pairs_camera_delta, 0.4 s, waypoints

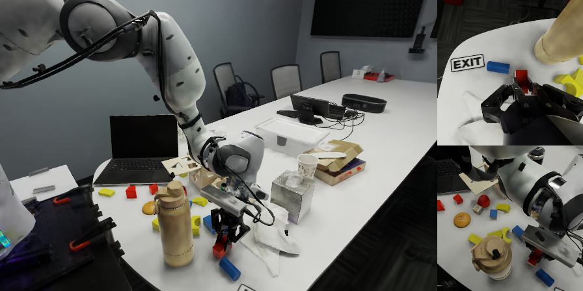R 13 300 740, -25 96 13, -75 -28 59, 30. Camera 630, -1 -90 -44

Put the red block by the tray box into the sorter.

position x=+4 y=-80 z=+2 rotation rx=-1.0 ry=+3.8 rz=+0.2 grip=-29
